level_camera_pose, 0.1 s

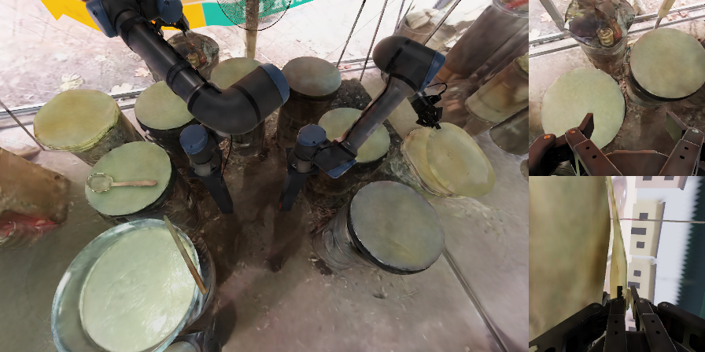R 896 759 658, 32 16 -93, 13 -98 -13, 10. L -355 469 870, -2 88 47, 100 0 5, 88. Camera 868, 2 90 44, 100 -2 0
R724690414532516407513402487010 L411617467498588547600500505088

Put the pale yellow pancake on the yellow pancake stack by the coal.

R717700421532516407513402487000
